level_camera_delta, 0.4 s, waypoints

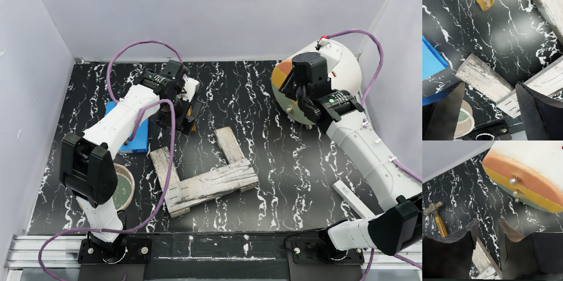R 227 650 560, 13 47 87, 91 29 -29, 30. L -101 793 503, 16 94 29, 91 -3 -41, 72. Camera 944, 0 86 50, 100 0 0

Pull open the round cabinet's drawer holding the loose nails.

R514570552490551466499 L350467551496441504501
